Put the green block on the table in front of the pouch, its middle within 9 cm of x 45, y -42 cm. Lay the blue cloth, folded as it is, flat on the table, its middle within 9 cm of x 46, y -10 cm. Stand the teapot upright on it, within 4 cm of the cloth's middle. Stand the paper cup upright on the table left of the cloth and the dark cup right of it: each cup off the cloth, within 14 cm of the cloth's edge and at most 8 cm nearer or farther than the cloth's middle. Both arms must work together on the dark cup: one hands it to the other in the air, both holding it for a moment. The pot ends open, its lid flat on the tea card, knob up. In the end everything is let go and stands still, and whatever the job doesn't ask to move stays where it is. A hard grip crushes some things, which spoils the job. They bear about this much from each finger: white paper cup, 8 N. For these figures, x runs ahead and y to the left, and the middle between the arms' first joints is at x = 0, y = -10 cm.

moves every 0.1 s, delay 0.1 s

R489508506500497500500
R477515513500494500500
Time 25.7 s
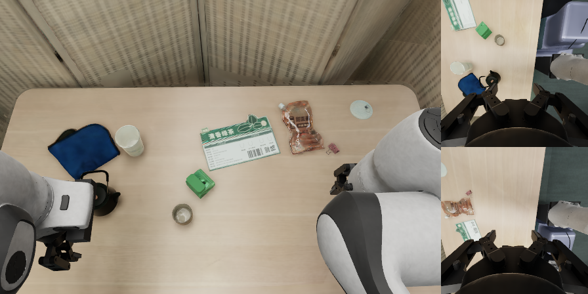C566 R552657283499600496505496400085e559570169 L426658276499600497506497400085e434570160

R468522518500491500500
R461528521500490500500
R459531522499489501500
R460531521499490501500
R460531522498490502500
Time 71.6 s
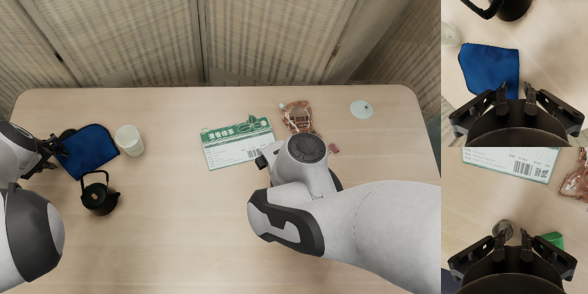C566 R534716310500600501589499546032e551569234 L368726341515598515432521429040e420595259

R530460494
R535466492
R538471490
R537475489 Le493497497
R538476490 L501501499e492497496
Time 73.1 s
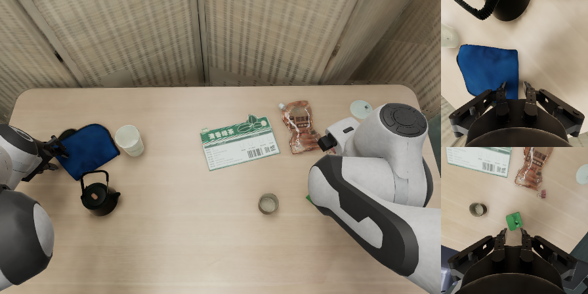C566 R567692311502600502589498545032e558563214 L368727340516597516431522431040e418595258

R508492496498497502500
R508492496498498502500
R507493496498498502500
R504494496498498502500
R502495496498498502500
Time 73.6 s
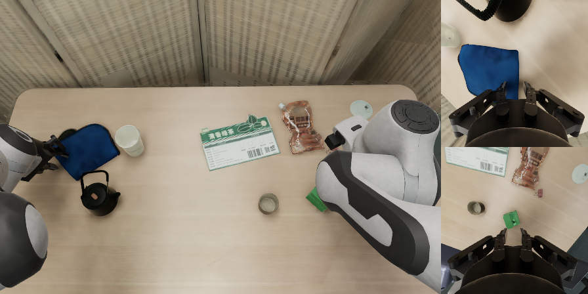C566 R570691311502600502589498545032e558563213 L368726340516597516432523430040e416594257

R500496496498498502500
R499496496499498502500
R499497496499498502500
R499497496499498502500
R499497496499498502500
R498498498
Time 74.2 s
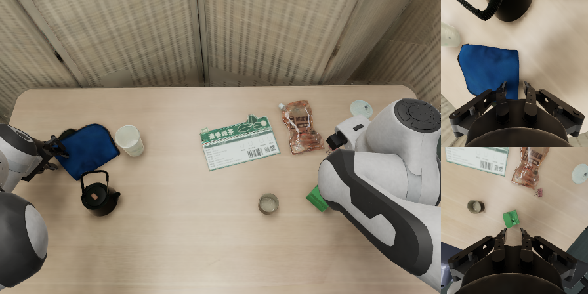C566 R570690311501600501589498546032e558563212 L368726340516597516432523430040e416594257

R498498499
R498500500
R498500500
hold
hold
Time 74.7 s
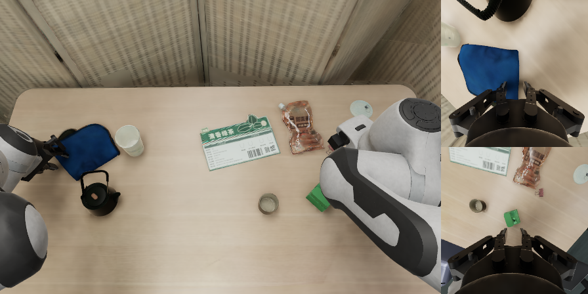C566 R570689310500600500588500547032e558563211 L368726340516597516432523430040e416594257

hold
hold
L499501500500500500460
L499501500500500500460
L499501500500500500464
L499501500500500500473
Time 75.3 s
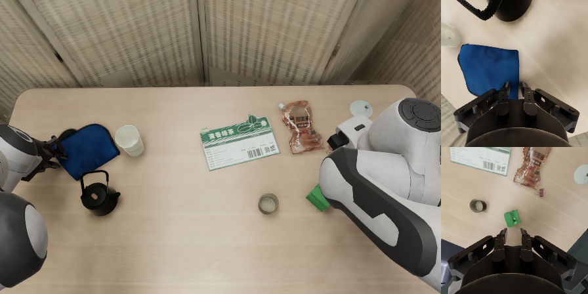C566 R570689310500600500588500547032e558563211 L368726340516597516432523430023e416594257

L499501500500500500482
L499501500500500500490
L499501500500500500490
L500501500500500500490
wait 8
L497497491497495502490
L494493482495490504490
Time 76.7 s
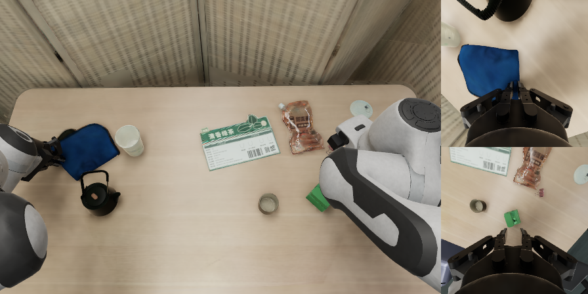C566 R570689310500600500588500547032e558563211 L368726340516597516432523430010e417594257

L492491473492484507490
L491489465490480508490
L493488462491477507490
L495488461492475506490
L496489460495474504490
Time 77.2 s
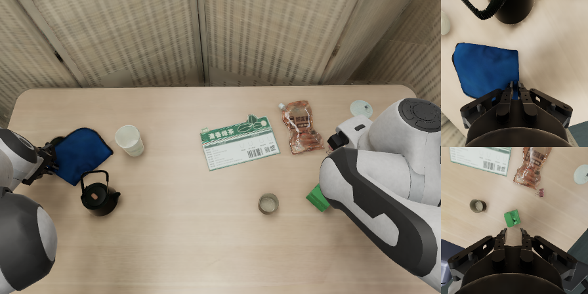C566 R570689310500600500588500547032e558563211 L365726332507599509448511416010e421592256

L496490459497473502490
L497491459499473501490
L499491459500472500490
L502491461501472500490
L504491462501472499490
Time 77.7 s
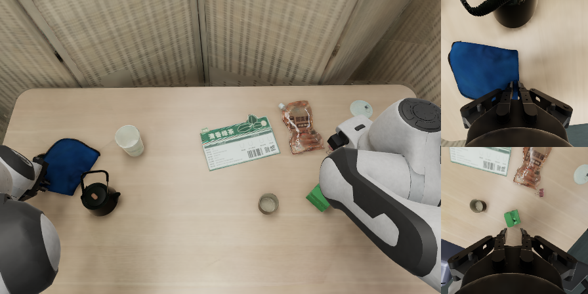C566 R570689310500600500588500547032e558563211 L361725320501600506474506404010e424588254

L507491464501472499490
L508491464501471499490
L510491465502471499490
L511491465502471499490e507480477
L514491465502471499490
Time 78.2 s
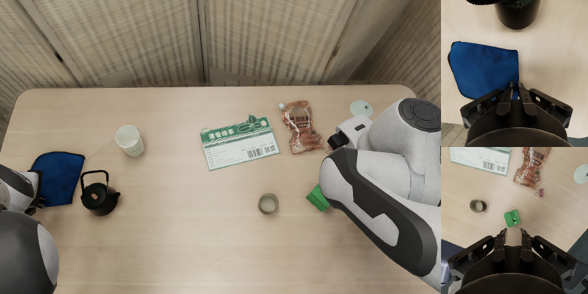C566 R570689310500600500588500547032e558563211 L361725306498600505512505401010e427584249

L515491465502471499490
L518491465502471499490
L520492465502471499490
L523493466502471499490
L525493467502471499490
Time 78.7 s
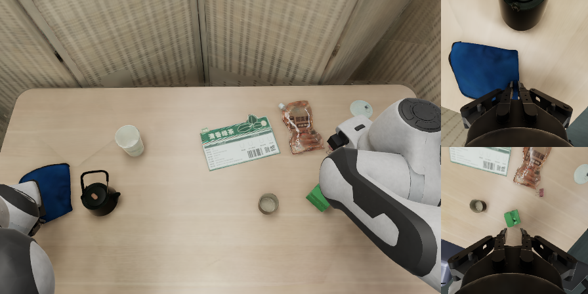C566 R570689310500600500588500547032e558563211 L365725294496600504545506411010e429579244

L527493468503472499490
L528493469503472499490
L531494469503471498490
L532494470502471498490
L534495472502471498490
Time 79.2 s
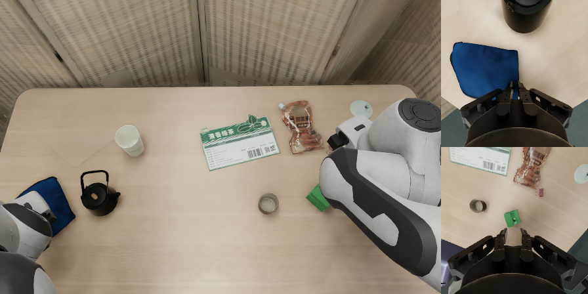C566 R570689310500600500588500547032e558563211 L372724283493600503572507431010e434575238

L535495474502471498490
L537496476502471498490
L537497478503471498490
L539497480502471498490
L540498481502471498490
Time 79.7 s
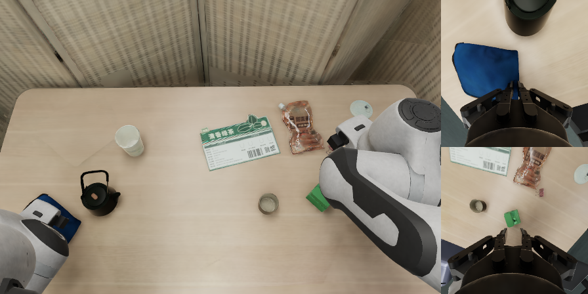C566 R570689310500600500588500547032e558563211 L383724275492600501591508460010e439572232

L542498484502471498490
L544498486502471499490
L546499488502471499490
L548499489501471499490
L551500492501473498490
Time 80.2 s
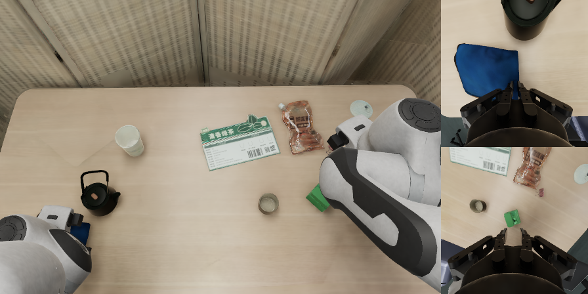C566 R570689310500600500588500547032e558563211 L398723272491600500599509494010e447570225

L551500494500474498490
L542501495499479499490
L540501498499481499490
L541500500499483500490
L543500502499484499490
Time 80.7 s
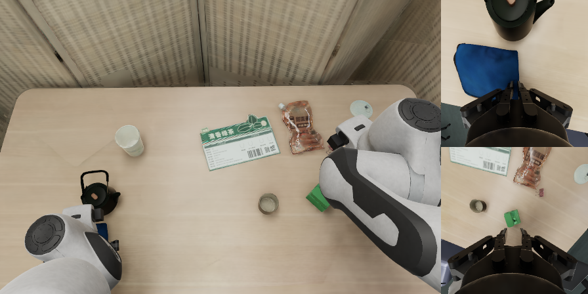C566 R570689310500600500588500547032e558563211 L415723272493600500598507520010e457570218

L546499506499486499490
L548499509499487499490
L547498511499489500490e539515477
L548498512499491500490
L549499513499492500490
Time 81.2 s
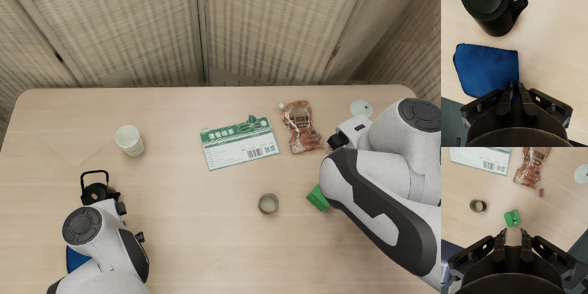C566 R570689310500600500588500547032e558563211 L431723275493600499594507534010e467573213

L548500512499493500490
L549500513499495500490
L549500513499497500490
L548500513
L549500513499499500490
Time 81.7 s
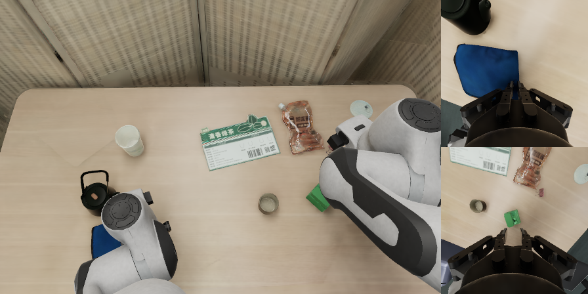C566 R570689310500600500588500547032e558563211 L447723281493600498592507538010e475576208

L550501514499500500490
L548501514499501500490
L549501514499503500490
L549500514498505501490
L547500514498506501490
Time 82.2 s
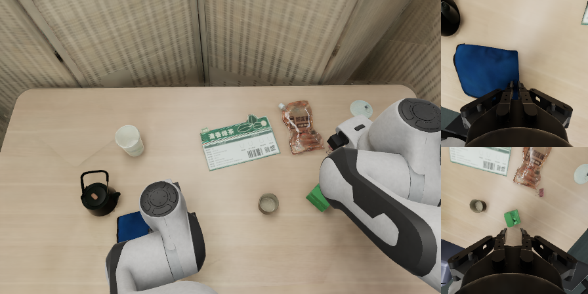C566 R570689310500600500588500547032e558563211 L464723287494600499593506535010e481580206

L547500515498507501490
L547500516499508502490
L546501515498508502490
L546502516498509502490e516516504
L545503517498510501490e515516507
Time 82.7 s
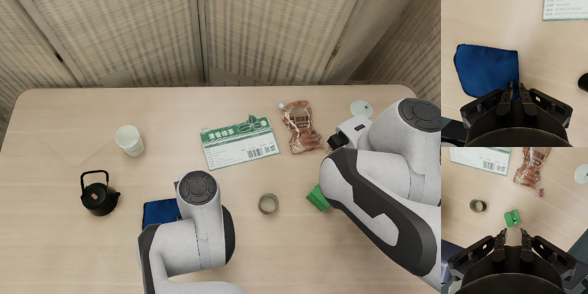C566 R570689310500600500588500547032e558563211 L481723293494600500597506524010e487584204

L542504518498509501490
L531503514498506501490
L526503512498506501490
L523503511498506501490
L522503510498506501490
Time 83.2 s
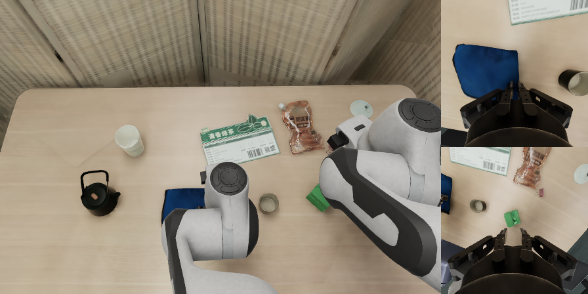C566 R570689310500600500588500547032e558563211 L494724298493600501599506514010e490588206

L521503509498505501490
L518502508498505501490
L516502507498504500490
L514501506497504500490
L513501506497504500490
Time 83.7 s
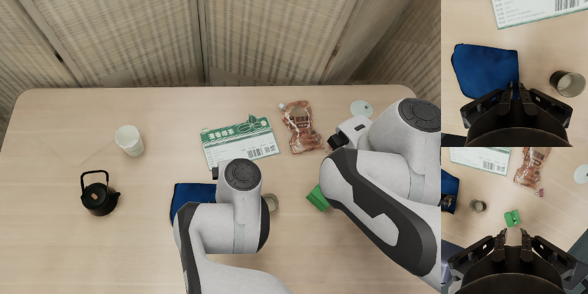C566 R570689310500600500588500547032e558563211 L499725301493600502599507509010e493591207

L513500506497504500490
L513500505498504500490
L510500504498504500490
L508500502498503500490
L506500501498502500491
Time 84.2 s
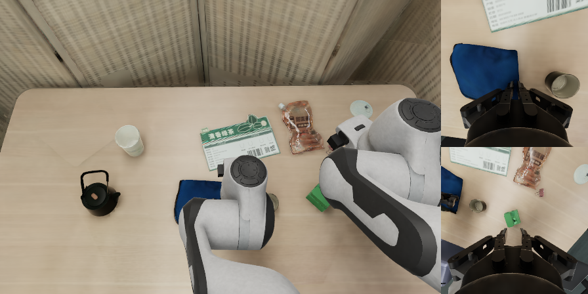C566 R570689310500600500588500547032e558563211 L502725302493600501600507507010e494592208

L505499501
L505499501
L505499501
L504499501
L502499502
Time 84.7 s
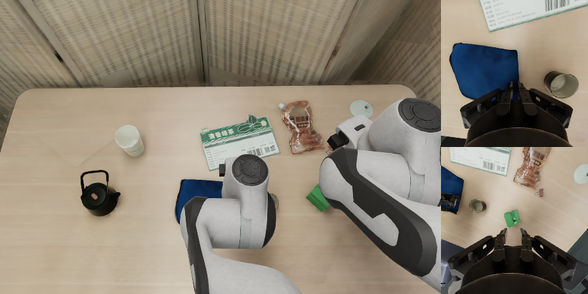C566 R570689310500600500588500547032e558563211 L503725302493600500600507506010e494593208

hold
hold
hold
hold
hold
L499499500500500500526
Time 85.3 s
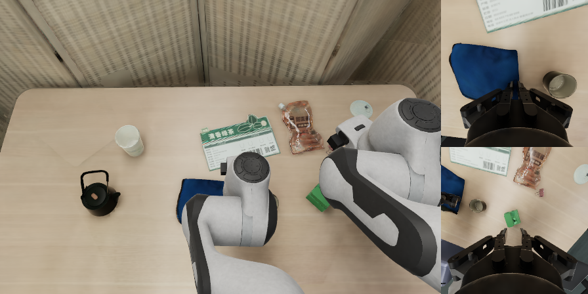C566 R570689310500600500588500547032e558563211 L503725303493600500600507505010e494593209

L499499500500500500526
L499499499500500500524
L500499499500500500516
L500500499500500500507
hold
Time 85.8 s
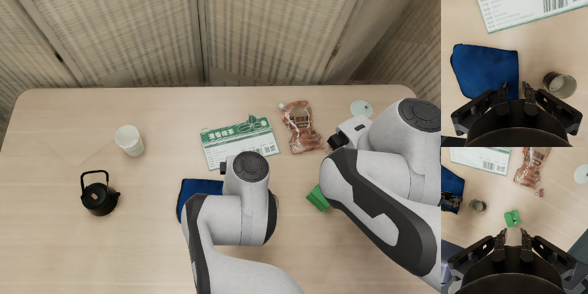C566 R570689310500600500588500547032e558563211 L503725303493600500600507505035e494593209

hold
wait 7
L500491499
L499481499
L492463501500507500500
L486449502499514500500
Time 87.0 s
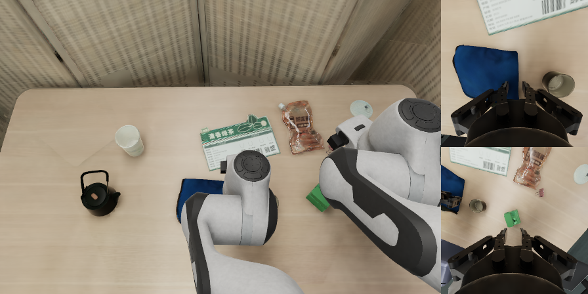C566 R570689310500600500588500547032e558563211 L503723304492600500600508504035e493592208

L478442501498520498500
L472441499497523496500
L465453498496523495500
L461465497495523495500e441455510
L467479494495519495500e449464512
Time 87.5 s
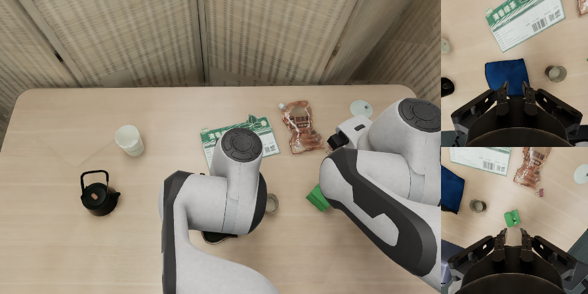C566 R570689310500600500588500547032e558563211 L493703309490599504597511478035e484582205

L467488496496517495500
L465493499497517495500
L461496504498518496500
L471499503499513496500
L470501506499514496500
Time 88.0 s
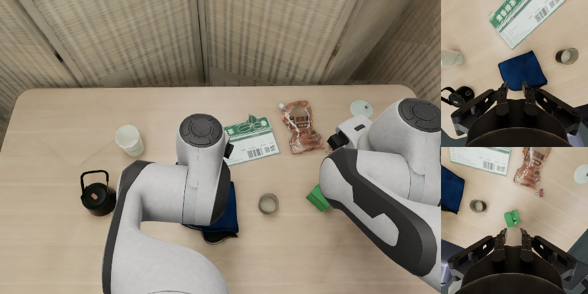C566 R570689310500600500588500547032e558563211 L478697309492600501590508457035e472574208

L467501508500515496500
L462502510500517496500e462486518
L458502511500518495500e460486520
L457501512500519494500
L460501511500519494500
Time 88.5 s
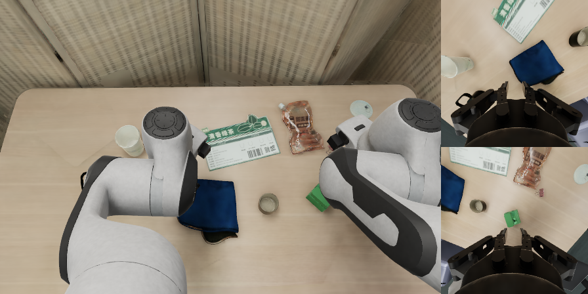C566 R570689310500600500588500547032e558563211 L463697312492600500579507440035e465572212

L461502511500519494500
L462502512500519495500
L463502512501519495500
L462502513501519496500
L462501515502520496500
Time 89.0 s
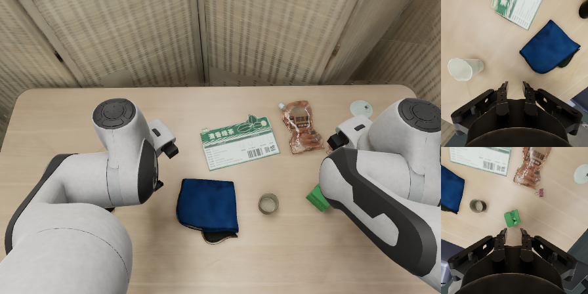C566 R570689310500600500588500547032e558563211 L445698316495600499563503423035e457570218

L463500516502519496500
L462498518502519497500
L461497519502519497500
L462497519502519497500
L461498519501519497500
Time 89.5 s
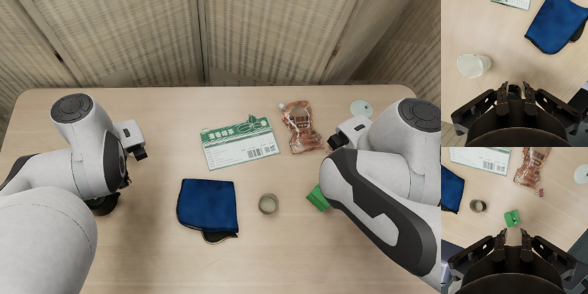C566 R570689310500600500588500547032e558563211 L428698319496600499543501410035e451570223

L461498519501518497500
L463499518500517497500e488506520
L474500515500512498500e491505516
L479501514500510498500
L483501513500510498500
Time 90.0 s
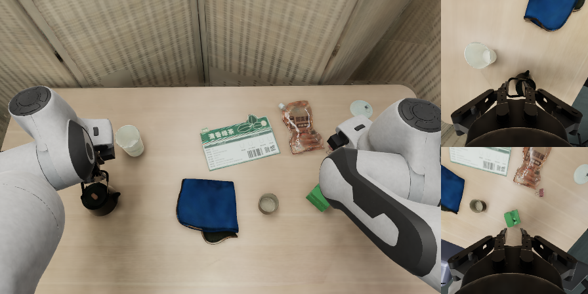C566 R570689310500600500588500547032e558563211 L413697322498600500523500403035e447571228

L484501513501509498500
L485501513501507498500
L487501512501506499500
L490501511501505499500
L492500511501504499500
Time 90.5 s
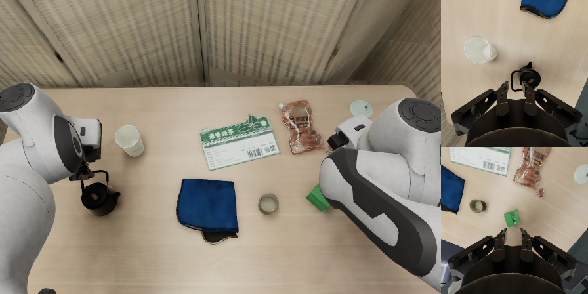C566 R570689310500600500588500547032e558563211 L406698324498600500512500401035e445572231

L493500510501503498500
L493500510501503498500
L493500510501503498500
L496500509
L498500508
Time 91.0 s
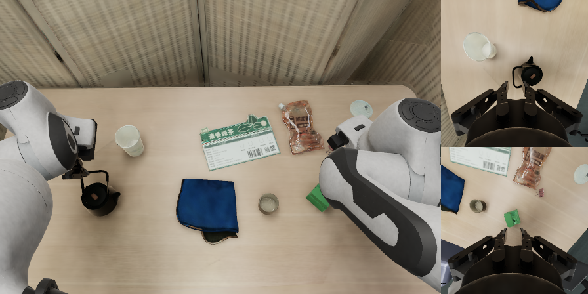C566 R570689310500600500588500547032e558563211 L403698325498600499507499400035e445573233

L501500508
L501500508
L501500508
L501500507
L500500506
